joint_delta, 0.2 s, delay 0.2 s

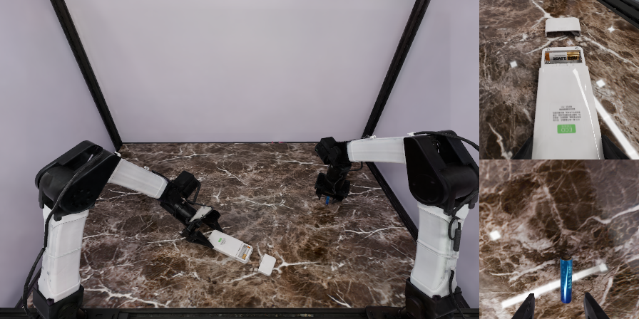R joints 21 115 78 -46 5 41, 380 -300 27, 14 -5 -99, -42 -91 -2, 40. L joints -33 119 63 -22 55 78, 231 83 19, -37 -75 -55, -90 44 0, 54. Camera -173 2 678, 76 1 -65, 0 -100 0

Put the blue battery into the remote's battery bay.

R496525497501499494501 L500500500500500500488
